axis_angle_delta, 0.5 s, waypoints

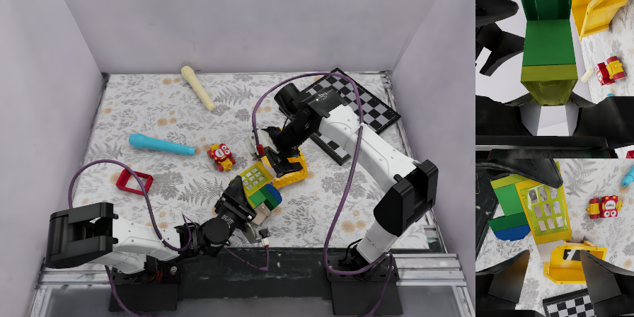R 241 -49 205, -19 57 -80, 89 44 11, 77. L 194 42 172, 83 -53 -13, 2 27 -96, 32. Camera -174 35 950, 50 1 -87, -1 -100 -1

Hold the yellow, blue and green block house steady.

right position: 0.2 -1.7 0.3; rotation: -0.17 0.36 -0.92 55.9; gripper: 7.1
left position: 0.0 0.0 0.0; rotation: -0.31 0.40 0.86 0.7; gripper: 0.0
